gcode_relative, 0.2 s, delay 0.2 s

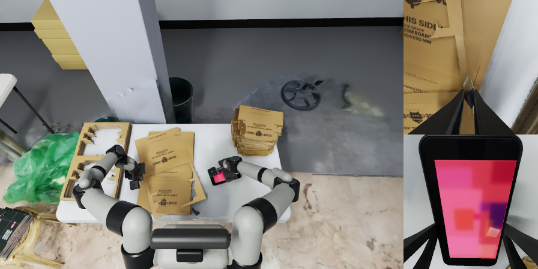R 417 -162 52, -2 0 -100, 96 30 -1, 80. L 379 303 99, -14 -12 -98, -21 97 -9, 13. Camera -81 -35 1260, 53 1 -85, -1 -100 -1

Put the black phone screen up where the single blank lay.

T1 G91 G1 X-4.3 Y-8.8 Z0.4 A0.0 B-0.1 C1.7 S68.8
T2 G91 G1 X1.7 Y-8.7 Z0.3 A-0.2 B-0.1 C1.2 S0.0
